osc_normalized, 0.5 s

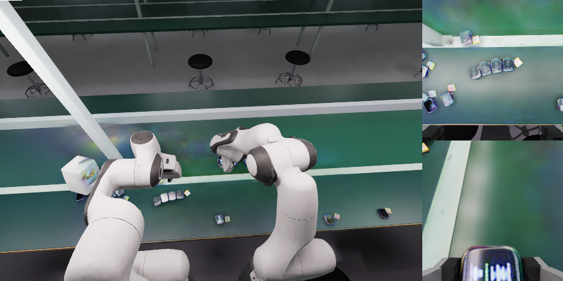R 569 -60 61, -1 39 -92, 100 5 2, 50. L 329 233 314, 0 2 -100, -1 -100 -2, 78. Camera -113 35 1107, 63 -3 -78, -6 -100 -1

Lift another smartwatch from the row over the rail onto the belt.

[0.056, -0.001, -0.116, 0.000, 0.000, 0.000, -0.15, 0.000, 0.000, 0.000, 0.000, 0.000, 0.000, -1.00]
